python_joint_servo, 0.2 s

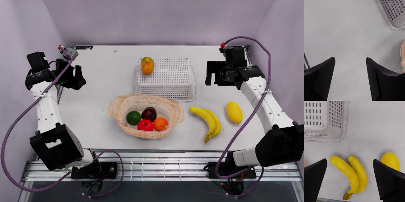R joints 9 78 72 -43 0 9, 345 -243 207, 65 10 -75, 4 -99 -9, 82. L joints 26 78 74 -46 39 35, 340 369 239, 73 -34 -59, -42 -91 1, 59. Camera -204 30 933, 52 2 -85, 0 -100 -2
right.servo_j([0.159, 1.358, 1.261, -0.750, -0.002, 0.159])
right.gripper.move(0.082)
left.servo_j([0.448, 1.353, 1.298, -0.796, 0.674, 0.607])
left.gripper.move(0.059)

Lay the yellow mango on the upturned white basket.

right.servo_j([0.036, 1.302, 1.133, -0.657, -0.148, 0.032])
right.gripper.move(0.084)
